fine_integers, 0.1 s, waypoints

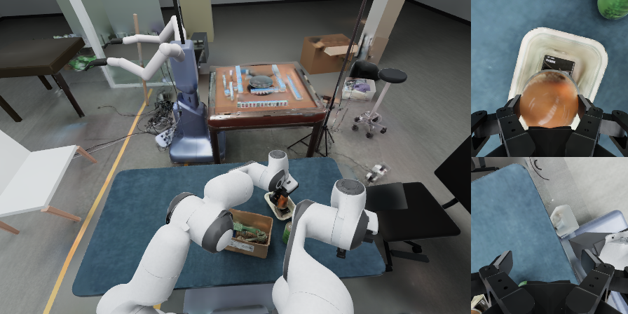R 210 -417 282, -9 -21 -97, -92 40 0, 85. L 529 -283 85, -7 -15 -99, -59 80 -8, 65. Camera -89 -46 1090, 68 -1 -73, -5 -100 -3
21028,-41742,28236,16127,-24655,1843,8489,52889,-28337,8499,9315,-28726,1873,6544

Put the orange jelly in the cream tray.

20993,-41759,28258,16028,-24674,1768,8492,52895,-28449,7311,9113,-28872,1726,2553
